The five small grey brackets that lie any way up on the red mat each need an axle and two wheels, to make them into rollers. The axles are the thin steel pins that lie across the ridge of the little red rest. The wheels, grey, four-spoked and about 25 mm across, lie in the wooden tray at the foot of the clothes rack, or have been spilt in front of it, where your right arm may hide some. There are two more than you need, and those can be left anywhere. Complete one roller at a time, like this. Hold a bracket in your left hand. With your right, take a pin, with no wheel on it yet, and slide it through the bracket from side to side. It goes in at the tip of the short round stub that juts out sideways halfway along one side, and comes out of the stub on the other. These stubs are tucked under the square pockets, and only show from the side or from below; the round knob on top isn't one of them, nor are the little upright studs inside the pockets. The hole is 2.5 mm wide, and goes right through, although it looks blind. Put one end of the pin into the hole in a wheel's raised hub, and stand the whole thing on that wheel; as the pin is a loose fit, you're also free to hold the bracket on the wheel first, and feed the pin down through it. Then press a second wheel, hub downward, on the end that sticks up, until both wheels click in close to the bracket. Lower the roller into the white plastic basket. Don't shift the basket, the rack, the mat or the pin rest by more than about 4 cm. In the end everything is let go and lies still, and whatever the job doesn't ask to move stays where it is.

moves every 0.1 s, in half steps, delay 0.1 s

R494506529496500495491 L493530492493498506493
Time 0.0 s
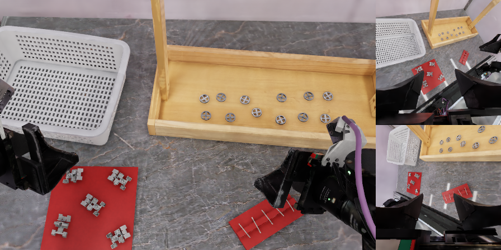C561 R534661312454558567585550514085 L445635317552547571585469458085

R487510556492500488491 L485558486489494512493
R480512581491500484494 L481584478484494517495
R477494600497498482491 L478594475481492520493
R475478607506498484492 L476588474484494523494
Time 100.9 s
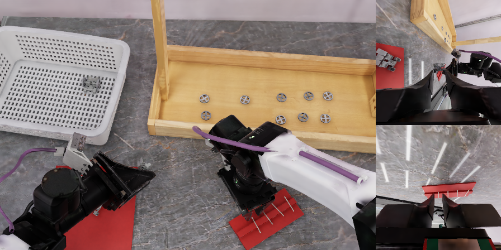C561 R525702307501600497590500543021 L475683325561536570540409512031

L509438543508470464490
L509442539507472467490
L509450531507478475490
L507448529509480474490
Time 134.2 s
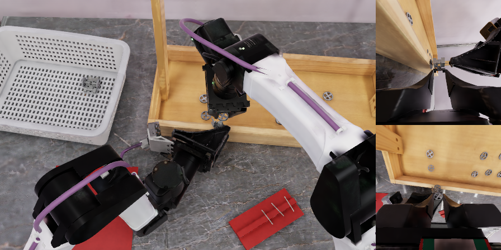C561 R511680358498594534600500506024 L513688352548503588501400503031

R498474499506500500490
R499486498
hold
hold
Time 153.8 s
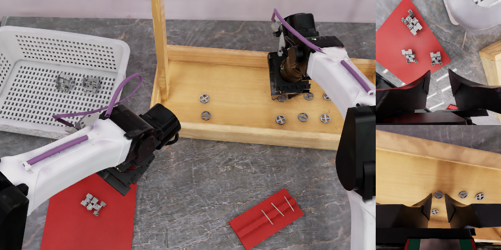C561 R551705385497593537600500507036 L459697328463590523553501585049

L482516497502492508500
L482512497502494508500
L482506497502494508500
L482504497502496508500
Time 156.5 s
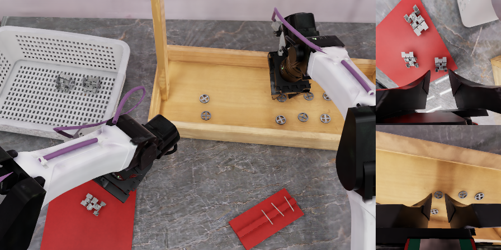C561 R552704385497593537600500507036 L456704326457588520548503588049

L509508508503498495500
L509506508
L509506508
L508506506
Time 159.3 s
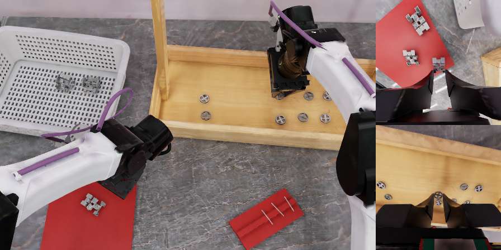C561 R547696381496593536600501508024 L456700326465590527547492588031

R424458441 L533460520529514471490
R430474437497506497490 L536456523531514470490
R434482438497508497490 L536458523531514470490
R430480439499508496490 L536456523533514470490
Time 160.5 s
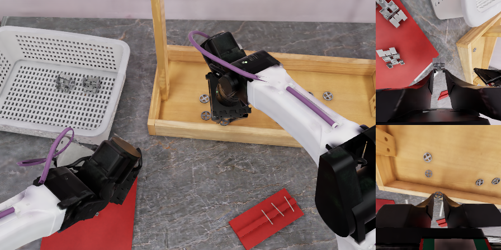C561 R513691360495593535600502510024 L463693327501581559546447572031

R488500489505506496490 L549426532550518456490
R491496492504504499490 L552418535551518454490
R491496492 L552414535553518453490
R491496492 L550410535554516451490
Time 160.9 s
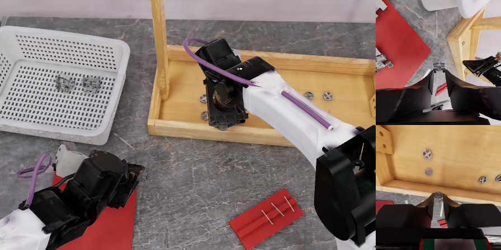C561 R512692358497593536600501508024 L466690328518570569540431560031

R491496492 L547404538556516450490
R491496492 L540410536547512461490
R493496492 L537404535547512461490
R498496494 L536404531546512464490
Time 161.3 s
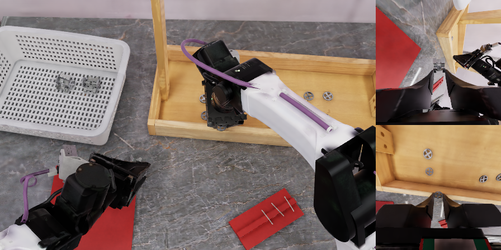C561 R511692358497593537600500507024 L470687329532555577530417547031

R501496498 L531414526544510464490
R504496501 L525428522536508475490
R504498501 L525426522536508475490
R504496501 L523422520538508472490
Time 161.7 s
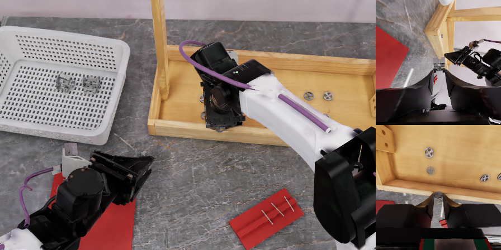C561 R511692357497593537600500507024 L473683331539543581522410537031

R504496501 L522424519538508472490
R502496501 L520426517538508472490
R504498501 L518424518533506476490
R502498501 L515426516530506481490
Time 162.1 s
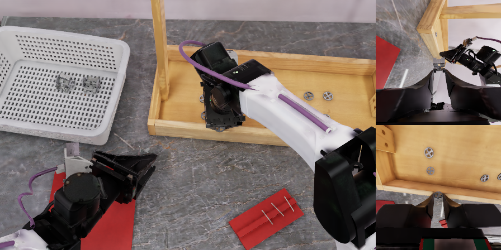C561 R511692357497593537600500507024 L475682332544534583515406530031

R502498501 L512430513525504484490
R502498501 L510440512521504487490
R502498501 L507448510520502490490
L507450510518502491490
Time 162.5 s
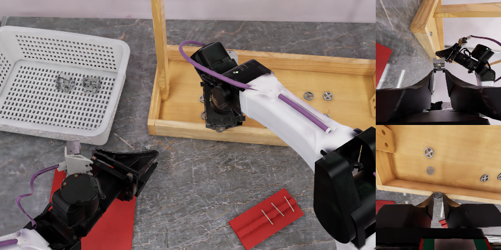C561 R511692357497593537600500507024 L476679332546529584512404526031

L505454511517502493490
L505464509513502494490
L504472507511502495490
L506478505507500496490
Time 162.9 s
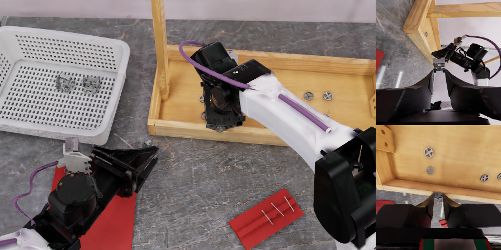C561 R511692357497593537600500507024 L476675333547523585510403521031

L505484503
L502492501
L502496501
hold
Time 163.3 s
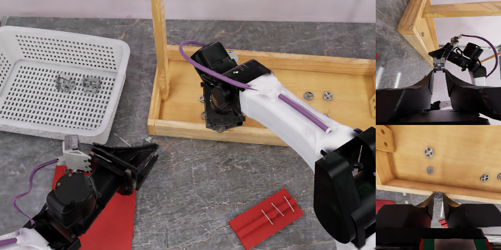C561 R511692357497593537600500507024 L476673334548520585508402519031

hold
hold
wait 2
R500498500500500500516
R498498501500500500516
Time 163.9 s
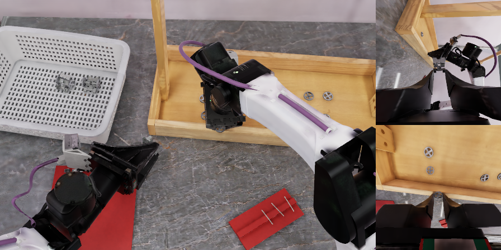C561 R511692357497593537600500507024 L476672334548520585508402518031

R498498501500500500515
hold
hold
hold
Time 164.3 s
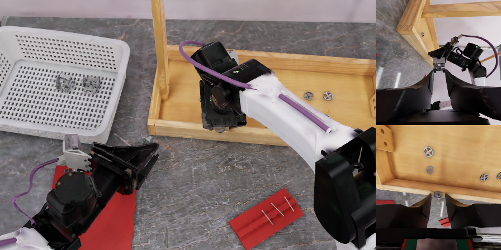C561 R511692357498593537600500507038 L476673334548521585508402519031

hold
R501500502
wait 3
R498490501
R500480500
R500468500
R501464498
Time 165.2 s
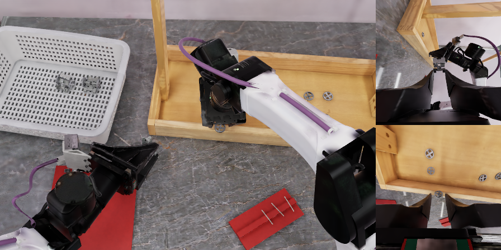C561 R511690358497593538600500507038 L476673334548521585508402519031

R515484466491492496495
R528504438484484494495
R539522412477476492500
R542532396472470491495
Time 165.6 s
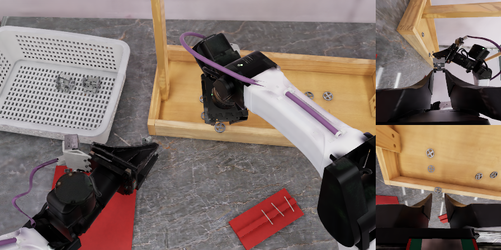C561 R512686355497593536600500510034 L476673334548521585508402519031

R539536397471468492495
R537538399471466492500
R537538399471466492495
R539538397471466492495
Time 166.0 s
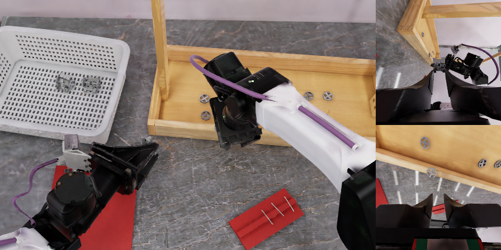C561 R518689341497597525597497523029 L476673334548521585508402519031

R540536395471466492500
R540536395471466492495
R539536399471466492495
R533536407471470494500
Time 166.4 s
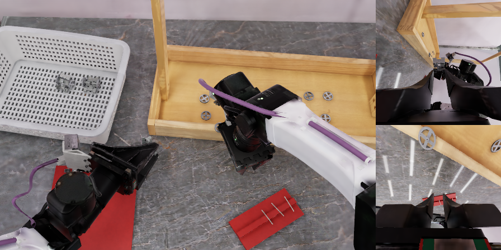C561 R524693329498599515593496536023 L476673334548521585508402519031

R526532417474472495500
R518532428477476494500
R515532437480480495500
R512532442482484497500
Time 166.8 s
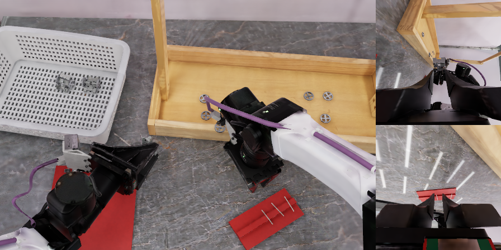C561 R528696320500600507589497546021 L476673334548521585508402519031

R512530449482486497500
R509528454485488498500
R507526458487488500500
R507526458487490500500
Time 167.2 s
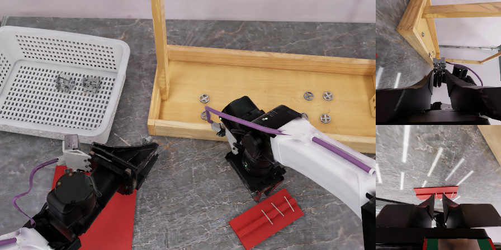C561 R529699316502600502587497550021 L476673334548521585508402519031

R505526461487490500500
R501522466490490501500
R500520471492492500500
R498518473492492500500
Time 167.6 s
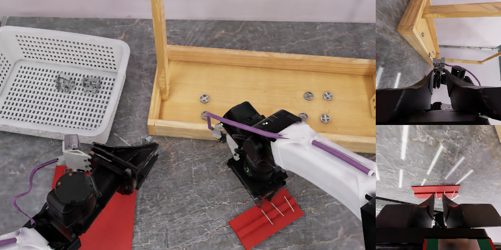C561 R531700313503600500586498552021 L476673334548521585508402519031

R497516476492494500500
R500516477492494500500
R500516477492496500500
R500514479492496500500
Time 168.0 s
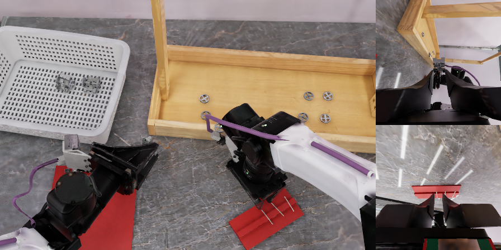C561 R530701312503600499585498553021 L476673334548521585508402519031

R500510485
R498506494
R499504498
hold
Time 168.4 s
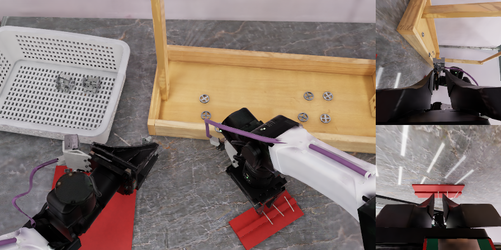C561 R530702310502600497584500554021 L476673334548521585508402519031

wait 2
R500508500
R500514500
R498520501
R501524498
R501526496
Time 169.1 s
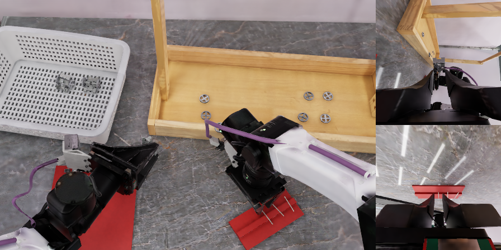C561 R530703310501600497584500554021 L476673334548521585508402519031

R501522498
R500516500
R500512500
R502510499
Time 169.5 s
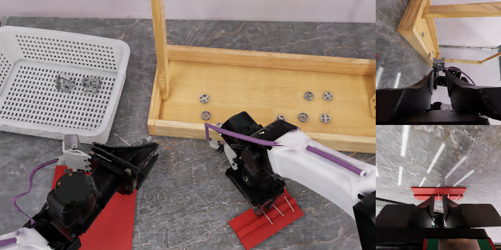C561 R530704310501600497584500554021 L476673334548521585508402519031

R501510498
R501508498
R501506498
hold
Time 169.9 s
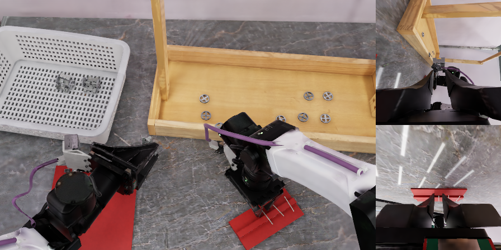C561 R530706310502600497584500554021 L476673334548521585508402519031

hold
hold
hold
R500498500502502499479
R501498502502502499479
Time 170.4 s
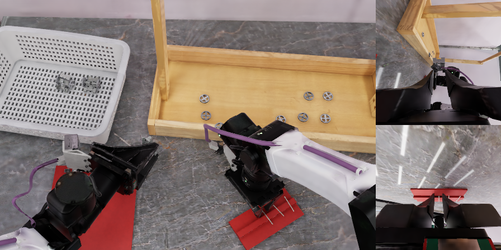C561 R530706310502600496584500555016 L476673334548521585508402519031

R501498502502500499488
R501498502
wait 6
R499494502
R497490505
R497480505
R497468505
R495456506
R495444510
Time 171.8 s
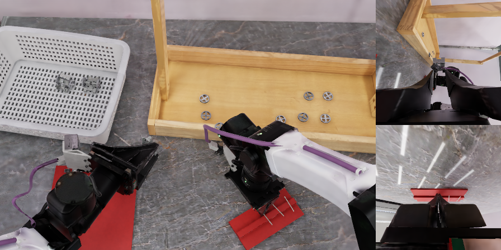C561 R530706310502600496584500555000 L476673334548521585508402519031

R492440517511500509500 L516474504502500499490
R494442523522500517500 L529448506506500498490
R497448524525498520500 L540428509506500498490
R499456525530498523500 L546428514506498498490
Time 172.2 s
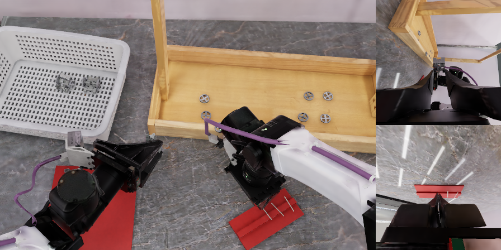C561 R529699311499600502584500555000 L480667334549517585506401516031

R498466530530496525500 L544448516501496502490
R497474532530496523500 L540472515497496505490
R492468544535496527500 L551506518497496505490
R487462550541494532500 L565532523498494507490
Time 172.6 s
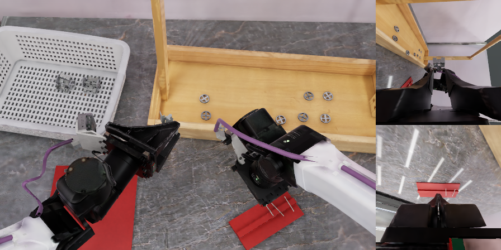C561 R529694313490598514583501555000 L488653336551509585501400509031

R490466543533496526500 L551544518498494507490
R488464545533494528500 L542548517502494501490
R485464548535494527500 L533542520509494495490
R488470543533494526500 L535548521510494493490
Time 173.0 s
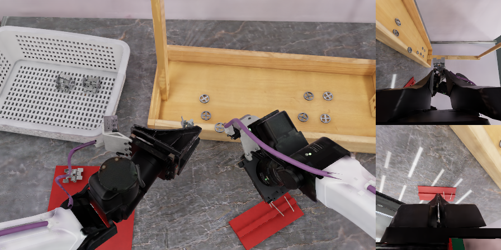C561 R529690316479594528583502556000 L497661337551513585505401512031

R488462545537494527500 L539560518511496495490
R484456551540494530500 L540552517514496492490
R485458550539494528500 L535536519518496489490
R485452554543494531500 L536534531516496489490
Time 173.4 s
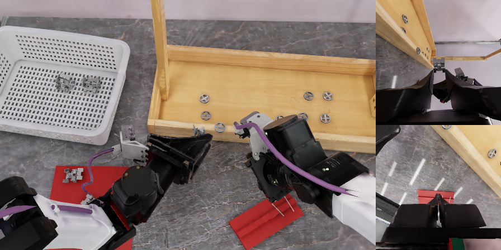C561 R529687318469586540582503558000 L504674339550512586506401511031

R484446559547494534500 L537532539514496490490
R483440561552492537500 L537526554512496492490
R481432564557492539500 L533528561509498495490
R480426566560490541500 L517518545
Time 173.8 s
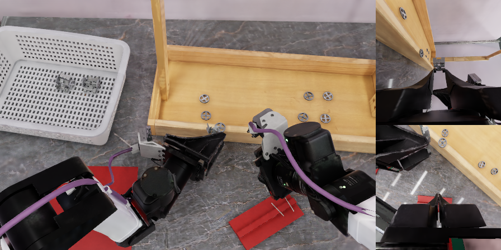C561 R529684322458574553581505558000 L511680344550506586501400506031

R478422567562490540500 L502512529
R480418566564490540500 L495512512
R478414567566490539500 L497514503
R481408564566492541500 L497516503
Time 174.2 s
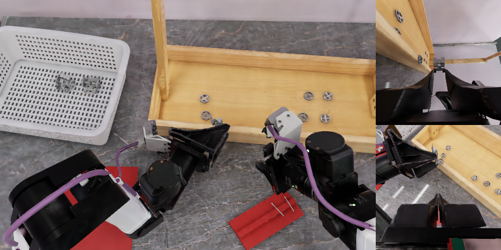C561 R528680327446554565579506561000 L512680349549503587499400504031

R481402564566492541500 L497516503
R481404564567492543500 L497516503
R481412562564492540500 L497512503
R485422548553494532500 L498508501
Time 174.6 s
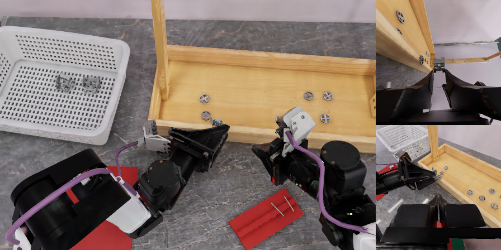C561 R526675333438529573577505563000 L512682349549504587500400504031

R483424540544496523500
R485424536536498517500
R487440533529498512500
R489456532521500508500
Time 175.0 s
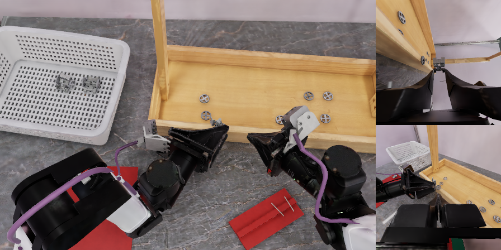C561 R524670338436512575576503565000 L512682349550504587501400504031

R487462533519500507500
R485458534519500507500
R483452536519500507500
R487450533519500507500
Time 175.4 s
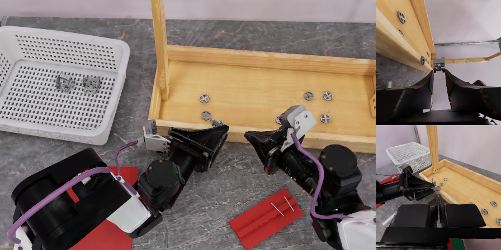C561 R523672339435512575576504565000 L512682349550504587501400504031

R492450529518500505500
R495454524518500505500
R494456523516500504500
R494458523516500504500
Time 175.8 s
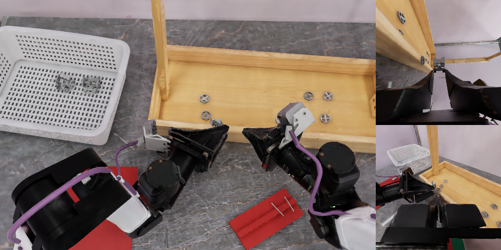C561 R522671340435510575576503565000 L512682349550504587501400504031

R496458522516500504500
R497464520514500504500
R499478511509500504500
R502492506
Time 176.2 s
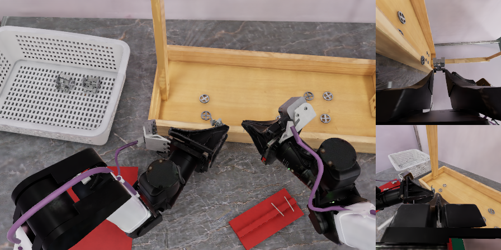C561 R522667342435505575576501566000 L512682349550504587501400504031

hold
hold
hold
hold
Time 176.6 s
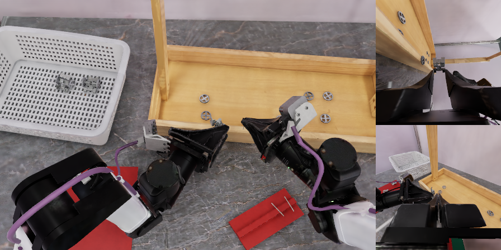C561 R522666343435503576576500565000 L512682349550504587501400504031

hold
L502508508
L506514513500498500490
L507516517
L510508520
L511494522505496494490
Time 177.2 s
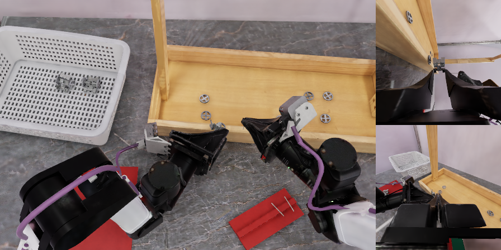C561 R522666343435503576576500566000 L512687349550507587504400506031

L509488522507496494490
L506490519505496494490
L504494515505498494490
L502492514503498495490
